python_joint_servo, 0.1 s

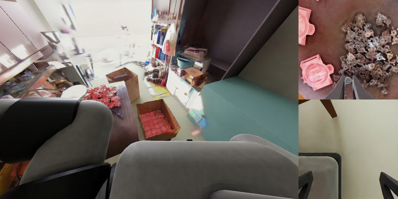R joints 43 26 5 -101 11 31 -5, 240 -274 -282, 38 1 -93, 0 -100 -1, 89. L joints -9 112 -40 -101 64 14 -29, 315 553 53, 25 -7 -97, -33 -94 -2, 11. Torso joints 474. Base. Camera 65 62 563, 69 0 -72, 1 -100 1
right.servo_j([0.748, 0.457, 0.092, -1.760, 0.186, 0.541, -0.085])
right.gripper.move(0.089)
left.servo_j([-0.150, 1.952, -0.697, -1.762, 1.110, 0.249, -0.506])
left.gripper.move(0.011)
torso.move(0.474)
base.move(0.000, 0.000, 0.000)

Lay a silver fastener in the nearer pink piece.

left.servo_j([-0.137, 1.921, -0.672, -1.673, 1.152, 0.261, -0.529])
left.gripper.move(0.000)
